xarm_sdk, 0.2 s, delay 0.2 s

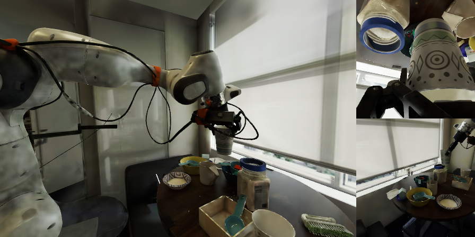R 637 -34 289, 51 26 -82, -44 90 0, 82. Camera 213 -458 400, 44 90 -6, 90 -44 -2
arm.set_servo_cartesian([637.2, -33.7, 288.9, 179.7, 34.9, -154.0])
arm.set_gripper_position(787)

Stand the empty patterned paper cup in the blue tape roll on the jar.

arm.set_servo_cartesian([644.5, -43.5, 290.9, 179.9, 34.5, -154.4])
arm.set_gripper_position(793)
